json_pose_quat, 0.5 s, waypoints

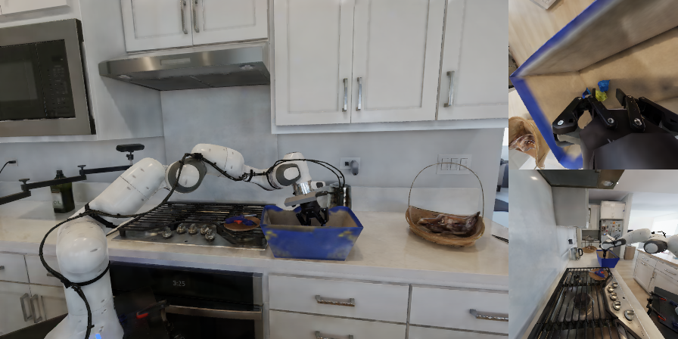R 801 -145 85, 12 -32 -94, -39 85 -34, 48. Camera 51 -812 519, 54 82 -17, 83 -55 -3
{"arm": {"position": [0.801, -0.145, 0.085], "rotation": [0.023, -0.209, 0.962, -0.172], "gripper": 0.048}}

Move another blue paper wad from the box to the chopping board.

{"arm": {"position": [0.811, -0.162, 0.027], "rotation": [0.034, -0.209, 0.962, -0.171]}}
